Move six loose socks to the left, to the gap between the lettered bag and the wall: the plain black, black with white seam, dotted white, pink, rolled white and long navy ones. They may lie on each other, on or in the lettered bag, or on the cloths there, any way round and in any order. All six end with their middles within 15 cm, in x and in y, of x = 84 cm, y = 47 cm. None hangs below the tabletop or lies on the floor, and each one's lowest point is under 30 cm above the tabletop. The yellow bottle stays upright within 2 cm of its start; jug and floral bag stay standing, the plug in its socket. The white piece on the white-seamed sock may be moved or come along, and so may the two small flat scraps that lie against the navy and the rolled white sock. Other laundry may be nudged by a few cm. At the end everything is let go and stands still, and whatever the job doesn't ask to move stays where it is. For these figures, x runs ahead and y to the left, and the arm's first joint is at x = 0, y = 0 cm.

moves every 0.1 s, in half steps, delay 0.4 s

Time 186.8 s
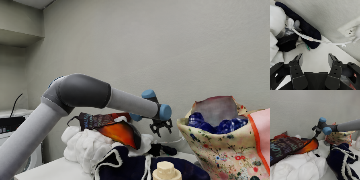C501 R543577506535587535594466491056

R501560498498478478500
R501542498499486485500
R501526498499492491500
R501518498
R501512498
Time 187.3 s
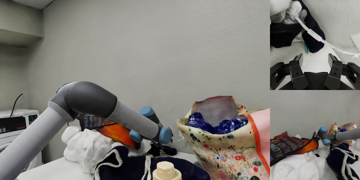C501 R545593508543579544584447511056

R501510498
R501508498
R501506498
hold
hold
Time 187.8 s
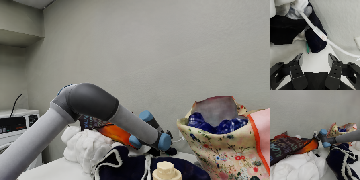C501 R545596508545576546581443514056

hold
hold
hold
R506506507500500500480
R511514511500500500480
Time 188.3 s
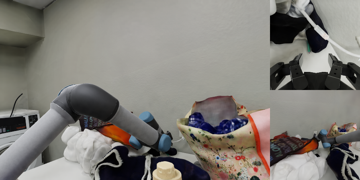C501 R545598508545576546581443515056

R515520517500500500480
R519522518
R518522520500500500491
R517520517
R515520517
R513518516
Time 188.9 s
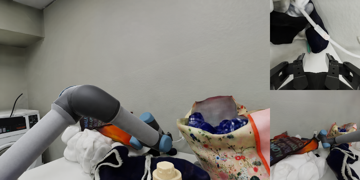C501 R546599509545577546581443515040

R511516515
R511514515
R510512513
R508510512
R508508512
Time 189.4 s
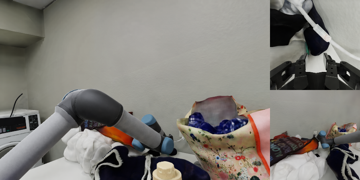C501 R549603511545577546581443515036

R505506508
R503504508500500500464
R502502505500500500464
R500500504500500500464
R499498504
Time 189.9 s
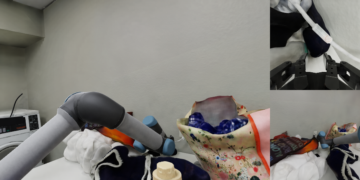C501 R550605512545577546581443515036

R499498504500500500476
R499498504500500500490
R499498502500500500490
R499498502500500500490
hold
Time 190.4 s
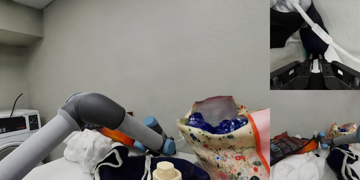C501 R551605513545577545581444515010

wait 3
R501488498
R503476497
R504472495
R504472495
R505476498
R505480498
R505484498
R505484498
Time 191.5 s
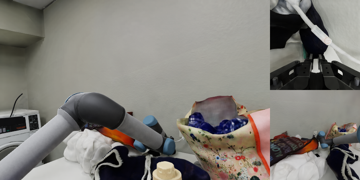C501 R550604513545577545581444515010

R505484498
R505484498
R503488499
R503494499
hold
hold
